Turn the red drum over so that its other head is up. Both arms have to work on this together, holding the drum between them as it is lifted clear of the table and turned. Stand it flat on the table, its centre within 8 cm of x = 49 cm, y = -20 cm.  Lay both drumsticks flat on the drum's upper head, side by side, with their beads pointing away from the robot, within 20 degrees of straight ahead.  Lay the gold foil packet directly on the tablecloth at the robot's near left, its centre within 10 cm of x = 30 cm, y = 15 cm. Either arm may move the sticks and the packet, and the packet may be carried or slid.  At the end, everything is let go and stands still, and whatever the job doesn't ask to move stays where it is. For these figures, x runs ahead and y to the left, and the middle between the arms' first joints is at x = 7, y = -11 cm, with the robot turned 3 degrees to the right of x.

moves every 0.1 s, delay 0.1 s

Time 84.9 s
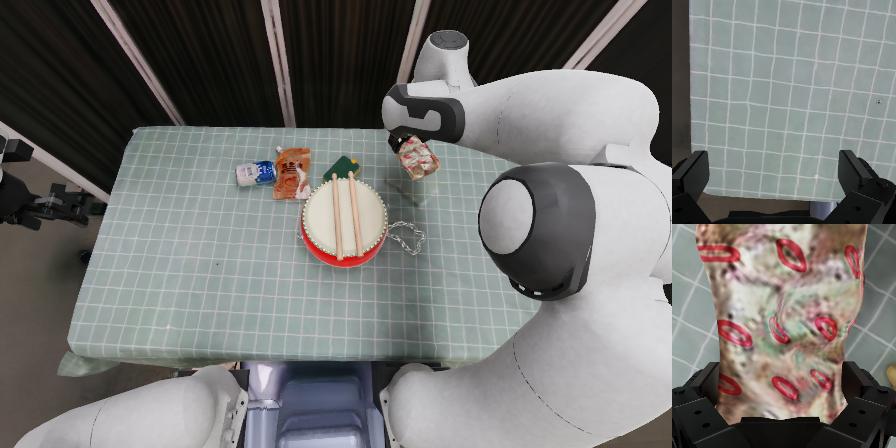C569 R554681380501600502411502455079e563566272 L369642303500600499600500506085e426547202

R449436438497490502490
R435460430497488501490
R427476424497487501490
R423485422497486500490
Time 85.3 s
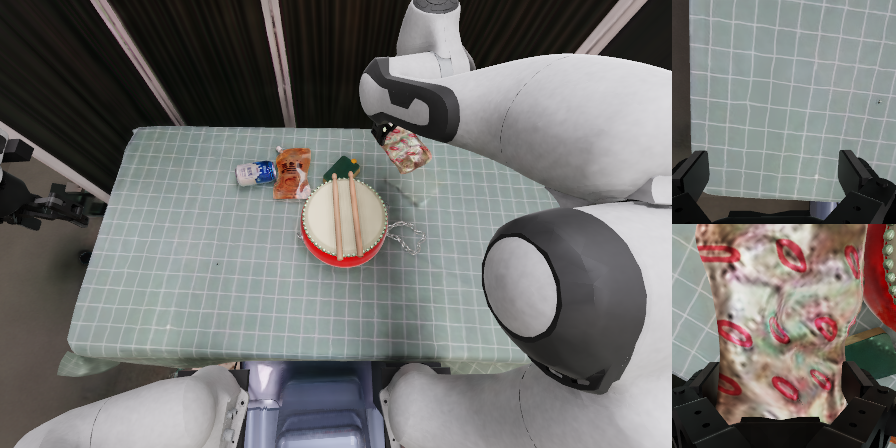C569 R537662370500600502414501449079e556556258 L369642303500600499600500506085e426547202

R422487421498486500490
R424487423499487499490
R427487425499488499490
R428492427500489499490
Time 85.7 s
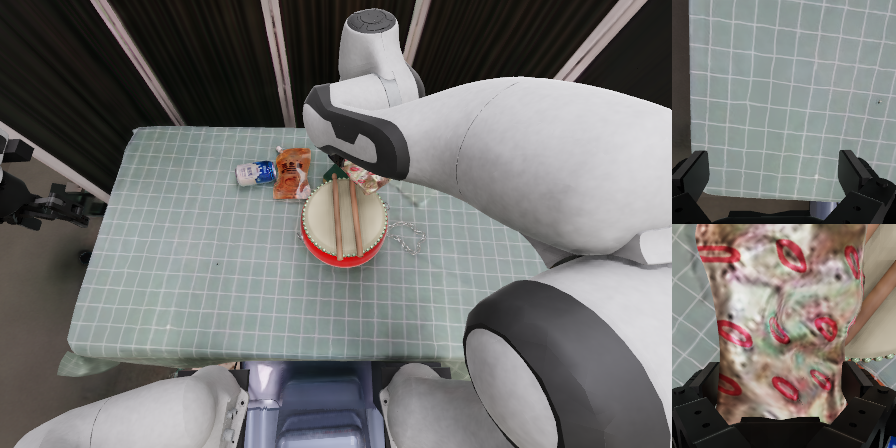C569 R510659352499600500423499436078e548551248 L369642303500600499600500506085e426547202

R430498428500489499490
R430504430500489499490
R431509431500489499490
R432512432500490499490
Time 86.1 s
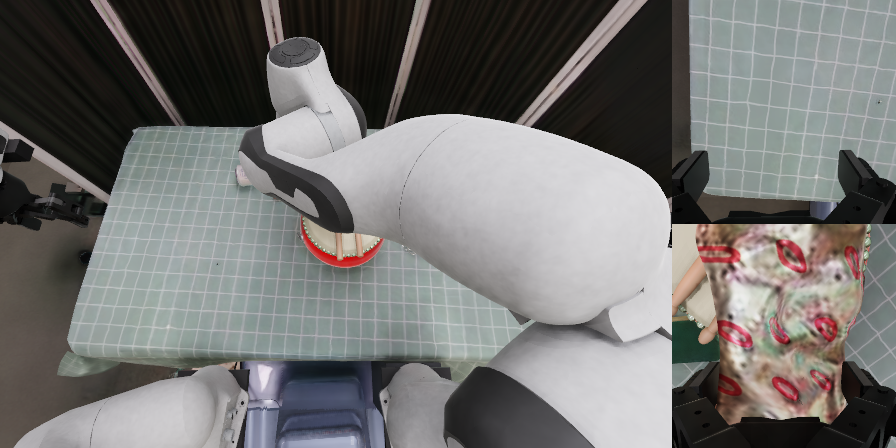C569 R484658335499600500432499427078e542549241 L369642303500600499600500506085e426547202

R433513434500490499490
R434518437500490498490
R434523441500489498490
R436537446499489498490
